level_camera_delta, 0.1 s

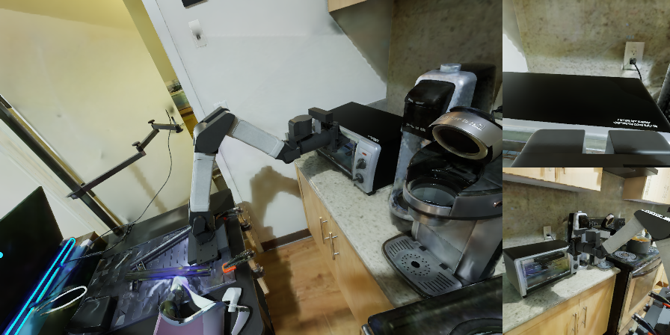R 236 401 647, 94 10 34, 34 0 -94, 0. Camera 602, -16 53 83, 96 29 0

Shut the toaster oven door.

R513516505500499501500
